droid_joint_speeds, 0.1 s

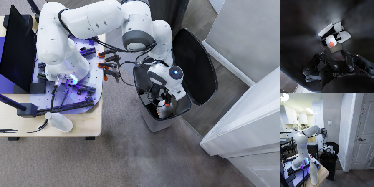R joints 2 67 -5 -110 27 175 -19, 499 -83 -211, -2 -5 -100, 13 99 -5, 65. Camera 336 -501 1206, 0 30 -96, 100 -1 0

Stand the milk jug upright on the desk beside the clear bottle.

[0.00, 0.28, 0.00, 0.30, 0.00, -0.02, 0.00, 0.26]
